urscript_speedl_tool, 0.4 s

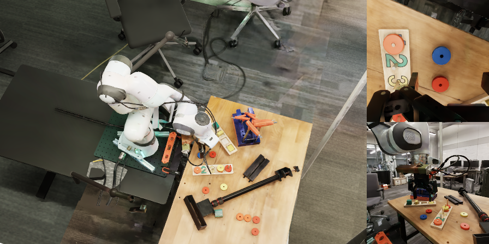R 75 2096 910, 0 100 0, -7 0 100, 79. Camera 2194, -1 89 45, 100 1 0

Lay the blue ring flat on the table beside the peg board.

halt
